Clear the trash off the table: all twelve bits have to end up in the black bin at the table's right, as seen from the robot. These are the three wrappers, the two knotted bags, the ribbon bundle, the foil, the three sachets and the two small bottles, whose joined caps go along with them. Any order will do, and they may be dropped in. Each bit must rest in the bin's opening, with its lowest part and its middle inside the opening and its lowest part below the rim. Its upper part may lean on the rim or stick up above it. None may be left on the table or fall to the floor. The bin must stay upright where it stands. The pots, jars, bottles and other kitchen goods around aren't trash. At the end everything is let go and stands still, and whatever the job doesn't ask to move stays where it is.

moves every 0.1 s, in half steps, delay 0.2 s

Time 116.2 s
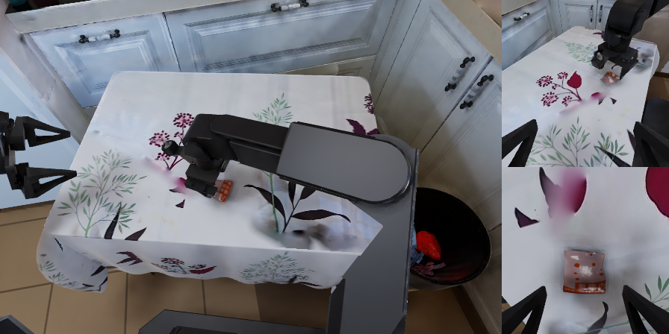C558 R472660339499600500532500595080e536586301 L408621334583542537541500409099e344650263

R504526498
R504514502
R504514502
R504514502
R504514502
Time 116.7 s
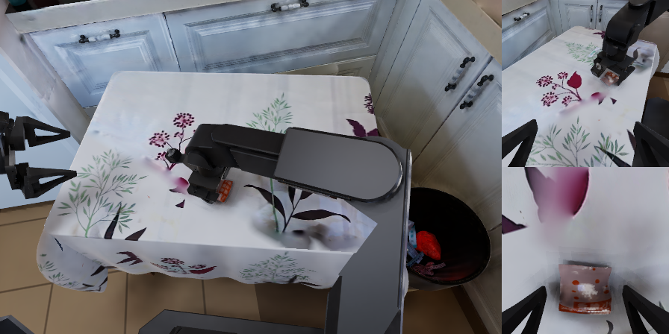C558 R472667338499600500532501595080e536589303 L408621334583542537541500409099e344650263

R502510502502500498460
R502508502502500498460
R504506500500500498460
R504506502500500498460
R504506502500500496460
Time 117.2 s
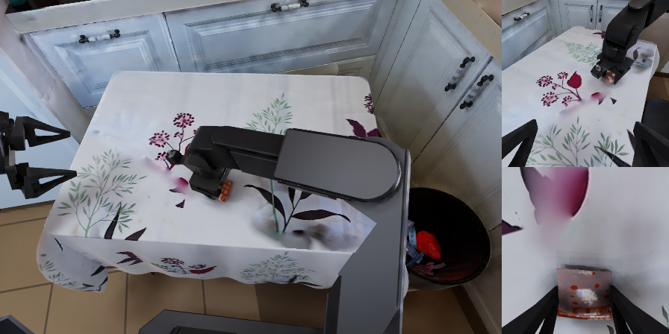C558 R472668338498600500532501595052e535589303 L408621334583542537541500409099e344650263

R504504502500502498460
R502478502e504492496
R502450502
R498436504
R495430511506500503490
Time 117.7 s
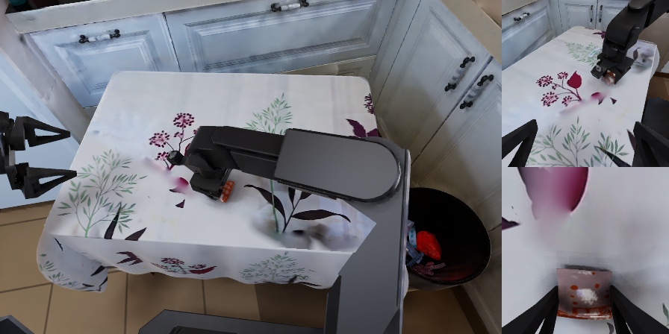C558 R473667338501600498532501595052e535589303 L408621334583542537541500409099e344650263

R497448514506502503490
R499470514504504504490
R501482510
R501482510
R501482510
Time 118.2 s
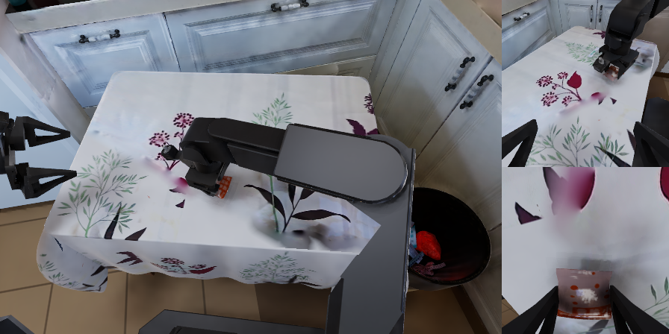C558 R472660337502600499530501595052e536586301 L408621334583542537541500409099e344650263

R501484508
R501488506
R502494504
R502496502
hold
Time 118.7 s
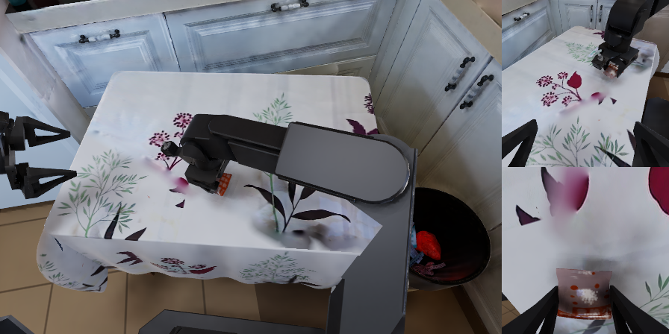C558 R472659338501600500532500595052e536585300 L408621334583542537541500409099e344650263

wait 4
R511496507e508500499
R547488527502506502490e532500495
R600478556504514504490e567498487
R661470578506520501490e602500478
R714470585508526499490e623504465
R748476571506530501490e636510452
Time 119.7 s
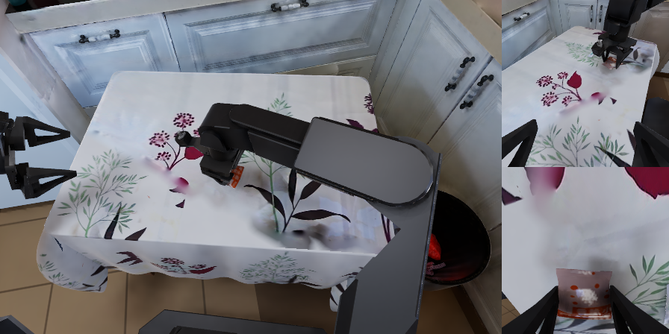C558 R484655344498600500534500594052e546585298 L408621334583542538541500409099e344650263

R780482548506532499490e642516437
R797494516502534498490e643524423
R801510479500534498490e636532412
R788524449498532498490e623536405
R763534421494530497490e607540403
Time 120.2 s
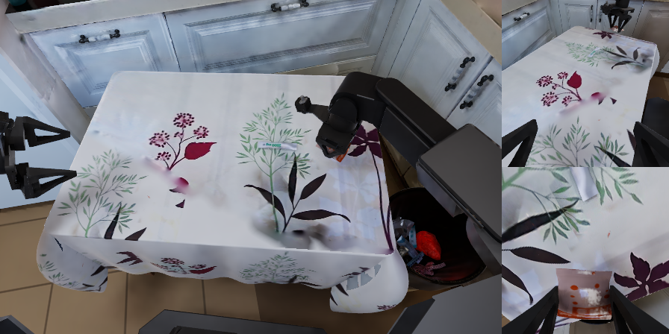C558 R548649355498600505553497585052e579589283 L408621334583542538541500409099e344650263

R728542408494526497490e585540409
R680544407494522501490e566536421
R631536420494518499490e546528439
R577524448496510498490e524516463
R526512479e507504489
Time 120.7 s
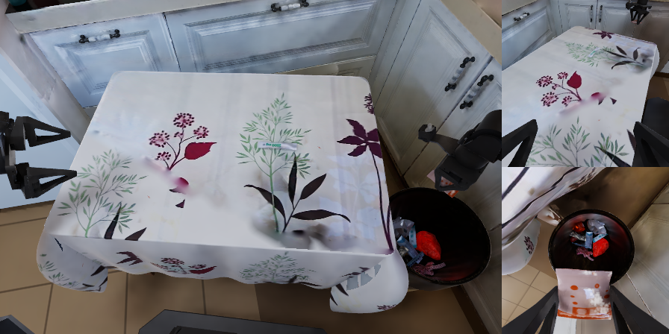C558 R605657334498600501569500572052e603598262 L408621335583542537541500409099e344650263

R504504498
hold
R500504500
R500506500
R500504500
hold
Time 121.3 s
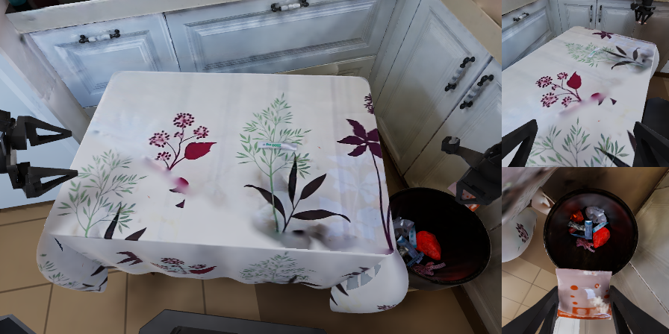C558 R613659329498600501572501569052e606600256 L408621335583542537541500409099e344650263

hold
hold
hold
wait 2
R500498500500500500524
R500498500500500500524
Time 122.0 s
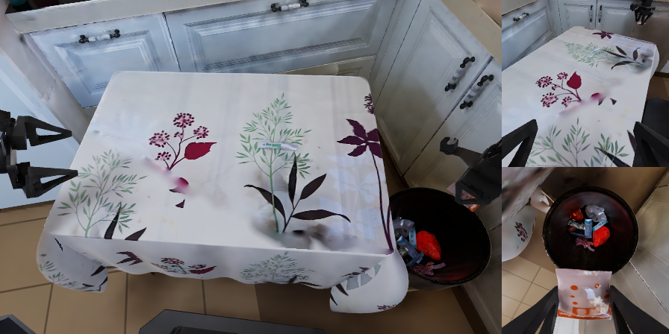C558 R613659329499600500572501570052e606600257 L408621335583542537541500409099e344650263

R500496500500500500521
hold
Re504508498
Re504508498
R496500502
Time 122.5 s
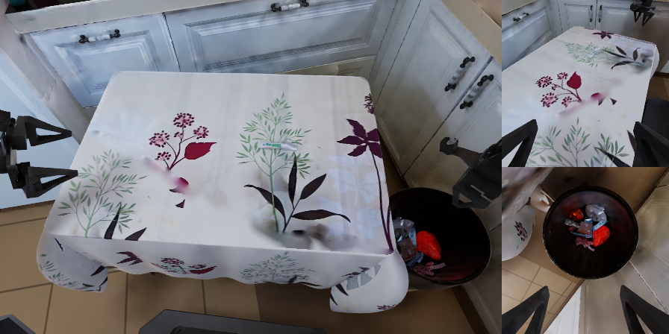C558 R613659329500600499572500570074e606599257 L408621335583542537541500409099e344650263

R502508498
R502508496
R502504498
hold
hold
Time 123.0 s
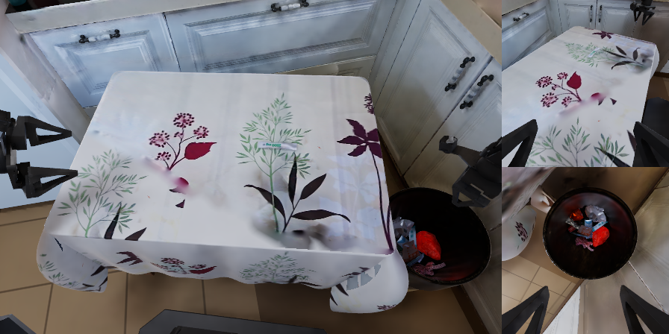C558 R612659330500600500571500570074e606600257 L408621335583542537541500409099e344650263

R495498507500498500500e497498506
R475490527500494498500e485492528
R446480558500486496500e464482556
R405468591501476494500e439472589
R369464611503470494500e419470607
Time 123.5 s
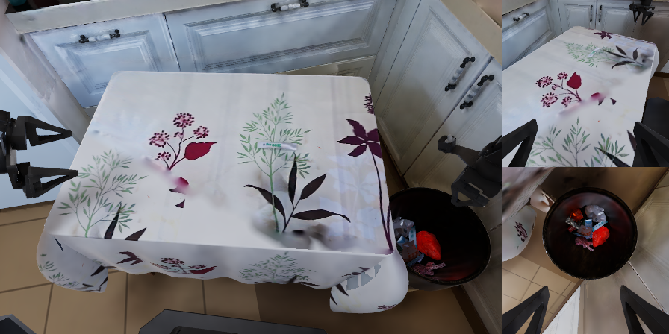C558 R611659332500600499570500571074e604600260 L408621335583542537541500409099e344650263

R343470615502466496500e401476613
R323480611500462496500e386484617
R302490606500462496500e371492614
R286496589502462500500e362498601
R280504570500462502500e358504587
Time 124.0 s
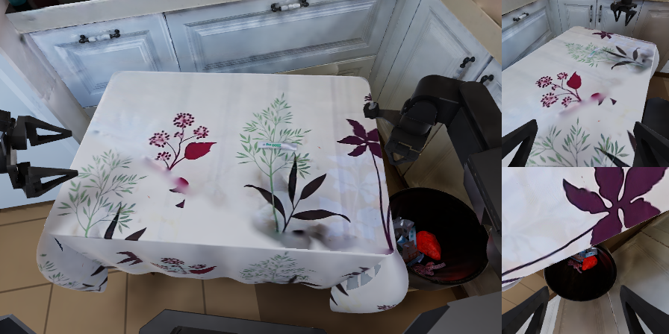C558 R575653357504600500548498588074e582595284 L408621335583542537541500409099e344650263

R288512549498462502500e363512573
R306518533498468502500e373518558
R335516515499474506500e392516540
R376510505498480504500e418512525
R428502504500488502500e449508513
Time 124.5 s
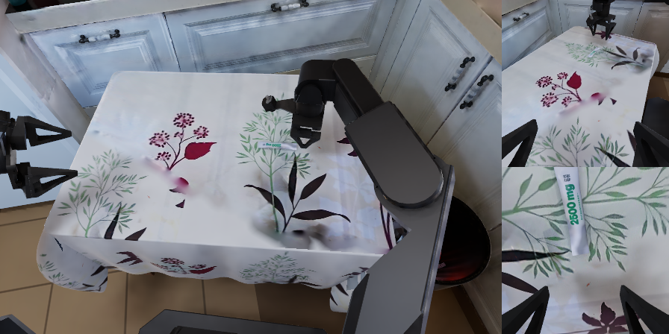C558 R523656370502600500517500598074e551597303 L408621335583542537541500409099e344650263

R468500503e479504506
R494498503
R498496502
R498496502
R498496502
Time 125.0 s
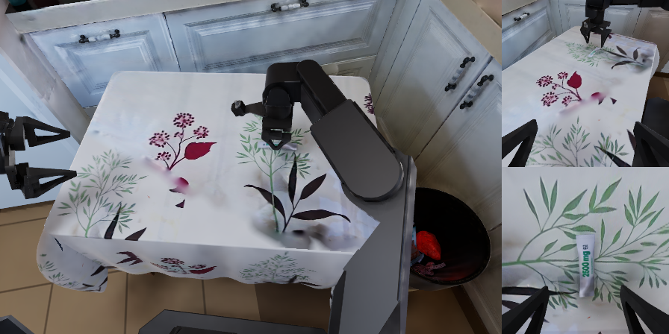C558 R509657370500600500509500600074e541598307 L408621334583542538541500409099e344650263

R498496502
R498498500
R496498500
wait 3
R502516500500500500472
R504534502500500500472
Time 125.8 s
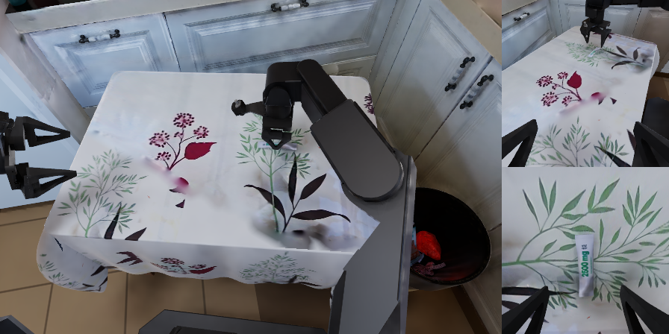C558 R509657370500600500509500600074e541599307 L408621334583542538541500409099e344650263

R502550496498500500485
R503556494
R501542490
R499528492
R499518494
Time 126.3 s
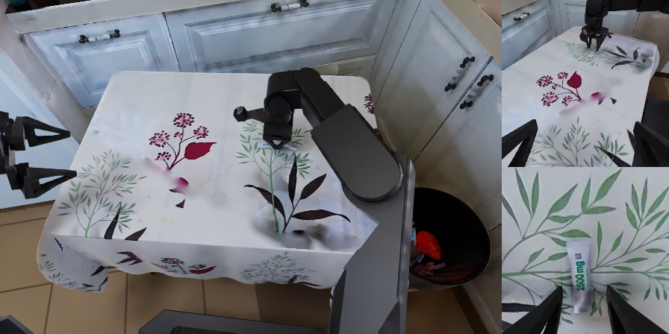C558 R510665371499600501511499599045e542601308 L408621334583542538541500409099e344650263

R499516494
R499516494
R499516492
R499512492498498498460
R499510492496498498460
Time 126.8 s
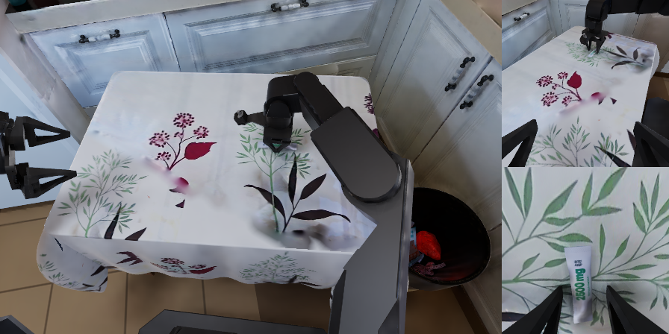C558 R510667371499600501510499599045e542603308 L408621334583542538541500409099e344650263

R501508494498498498470
R500510496498500500484
R500510496498500500486
R500508496498498500486
R500508496498498500486
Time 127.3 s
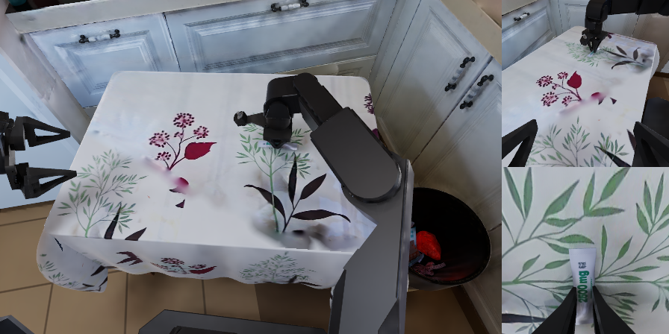C558 R510668371500600501510499599015e542603308 L408621334583542538541500409099e344650263

R500480496
R500454496
R500440502
R501432510
R503442514508502499490
R501462514508502499490
R497478508
